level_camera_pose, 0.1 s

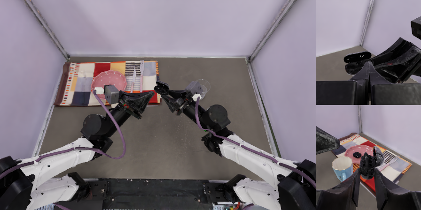R 30 535 315, -75 -15 65, 66 -1 75, 25. L -29 492 291, 69 -34 64, 56 -30 -77, 0. Camera 801, 0 89 45, 100 0 0
R507634329425485565566499575025 L493623323569466564556470423000

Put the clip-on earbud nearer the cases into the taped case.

R507634329425485565566499575010 L494622325573483566559467426000
